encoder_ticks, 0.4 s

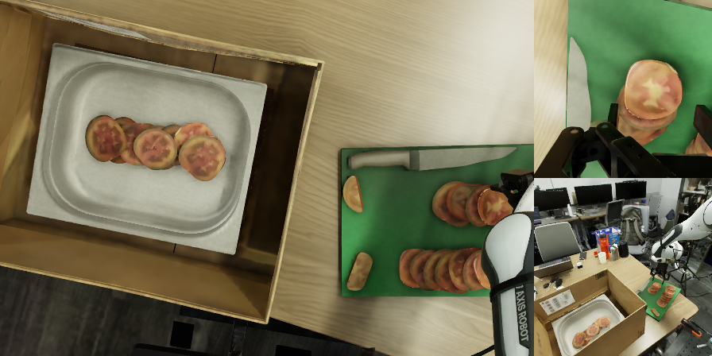R joints -41 38 13 -110 6 137 -147, 524 -234 67, -4 28 -96, -93 -36 -6, 68. Camera 670 83 1256, -13 4 -99, 15 -99 -6
1581,2482,2197,796,2121,3612,372,68

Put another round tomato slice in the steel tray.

1582,2484,2197,784,2123,3638,369,68
